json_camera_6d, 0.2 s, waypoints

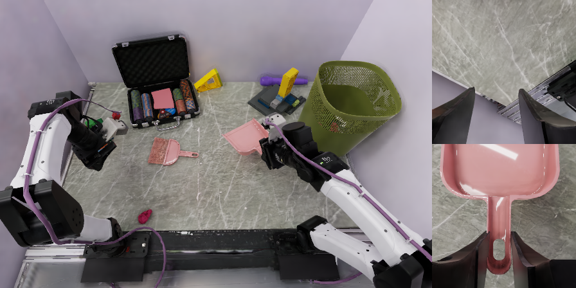R 166 35 785, -37 -21 90, 86 -44 25, 26. L -383 54 761, 10 42 90, 68 64 -37, 52. Camera 858, 2 -52 -86
{"right": {"position": [0.166, 0.035, 0.785], "rotation": [-0.348, -0.871, -0.348, 0.859, -0.445, 0.252], "gripper": 0.026}, "left": {"position": [-0.383, 0.054, 0.761], "rotation": [0.728, -0.650, 0.218, 0.678, 0.635, -0.370], "gripper": 0.052}}

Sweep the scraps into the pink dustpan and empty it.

{"right": {"position": [0.151, 0.081, 0.834], "rotation": [-0.247, -0.896, -0.369, 0.888, -0.362, 0.285], "gripper": 0.000}, "left": {"position": [-0.383, 0.053, 0.761], "rotation": [0.738, -0.639, 0.218, 0.668, 0.644, -0.372], "gripper": 0.052}}
